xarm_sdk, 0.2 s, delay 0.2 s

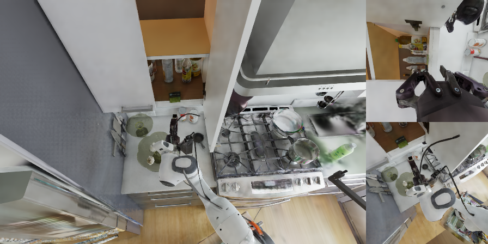R 696 -14 548, 84 -54 -1, -2 0 -100, 42. Camera 170 222 1407, 48 -26 -84, -48 -88 0
arm.set_servo_cartesian([695.6, -14.3, 548.2, -90.8, -0.6, -122.7])
arm.set_gripper_position(415)

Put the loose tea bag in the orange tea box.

arm.set_servo_cartesian([720.8, -23.5, 555.5, -90.2, -0.3, -121.2])
